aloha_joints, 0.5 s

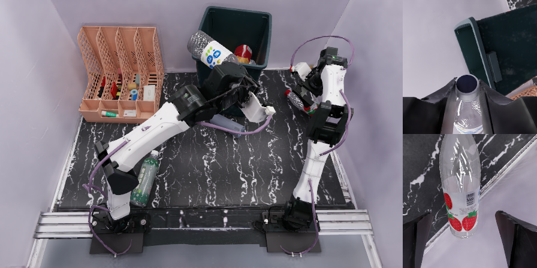R joints -16 143 141 -71 -8 -62, 512 -468 100, 32 3 -95, 70 -68 21, 88. L joints -60 109 127 -42 -16 91, 336 -102 418, 70 -61 -38, -20 35 -92, 29. Camera -178 13 947, 51 0 -86, 0 -100 0
[-1.042, 1.907, 2.215, -0.735, -0.278, 1.589, 0.33, -0.286, 2.503, 2.461, -1.240, -0.138, -1.087, 1.00]

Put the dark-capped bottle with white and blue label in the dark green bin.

[-0.817, 2.240, 2.555, -0.174, 0.124, 1.004, 0.00, -0.287, 2.495, 2.464, -1.248, -0.147, -1.086, 1.00]
